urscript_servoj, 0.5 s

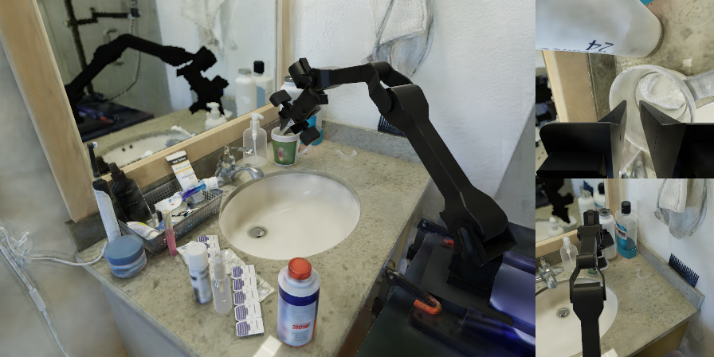R joints -27 144 128 -36 -8 73, 572 -266 110, 60 -16 -79, -79 8 -61, 14. Camera 63 551 496, 50 -71 -51, -82 -57 0
servoj([-0.4726, 2.5112, 2.2288, -0.6367, -0.1317, 1.2791])
rq_move(213)

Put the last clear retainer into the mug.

servoj([-0.4790, 2.4129, 2.1506, -0.6577, -0.1357, 1.2735])
rq_move(164)
